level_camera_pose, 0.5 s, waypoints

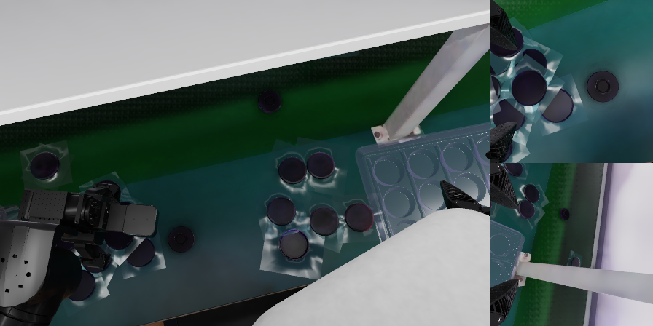R 355 647 200, -42 57 70, 87 2 50, 92. L -259 816 120, 2 100 2, -10 2 -100, 92. Camera 888, 0 95 30, 100 0 0
R589662300458557570587502550092 L435704280502600502490502400092

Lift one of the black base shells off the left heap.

L434705279500600501488501401091
